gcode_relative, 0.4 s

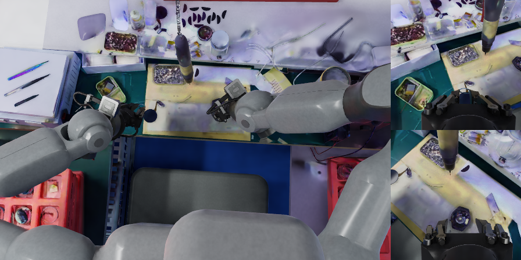R 432 -48 57, 25 24 -94, 67 -74 0, 57. L 397 183 122, 46 -24 -86, -37 -93 7, 20. Camera 113 11 1328, 19 1 -98, 6 -100 0

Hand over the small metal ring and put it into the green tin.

T1 G91 G1 X-1.0 Y0.4 Z-0.7 A-0.2 B0.2 C-0.3 S58.1
T2 G91 G1 X23.9 Y50.4 Z-5.7 A3.3 B5.6 C24.8 S17.7
